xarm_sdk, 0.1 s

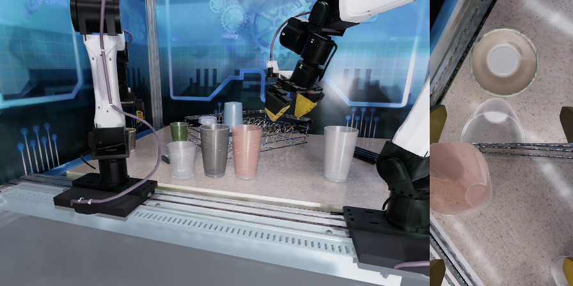R 196 -80 180, 22 34 -91, 81 -58 -1, 92. L 275 463 124, 27 16 -95, 51 -86 0, 91. Camera -508 -101 294, 92 28 -27, 29 -96 0
right.set_servo_cartesian([195.7, -79.6, 180.2, -179.1, -23.9, 54.1])
right.set_gripper_position(844)
left.set_servo_cartesian([274.5, 462.9, 123.7, 179.7, -18.3, 30.6])
left.set_gripper_position(833)

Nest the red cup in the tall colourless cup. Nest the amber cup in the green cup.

right.set_servo_cartesian([197.0, -49.9, 182.1, -180.5, -25.4, 58.0])
right.set_gripper_position(850)
left.set_servo_cartesian([274.3, 462.7, 123.7, 179.7, -18.3, 30.5])
left.set_gripper_position(841)
